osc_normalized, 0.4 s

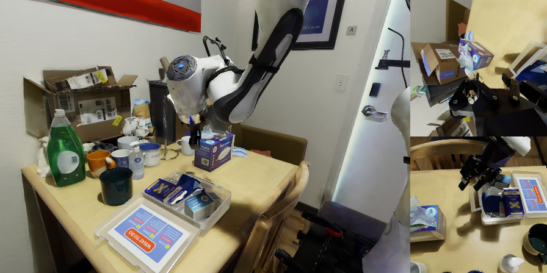R 598 -41 202, 36 -60 -71, -40 59 -70, 70. Camera 127 490 451, 61 -73 -32, -76 -65 5

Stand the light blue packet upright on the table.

[-0.196, 0.178, -0.061, 0.260, 0.106, 0.325, -0.56]
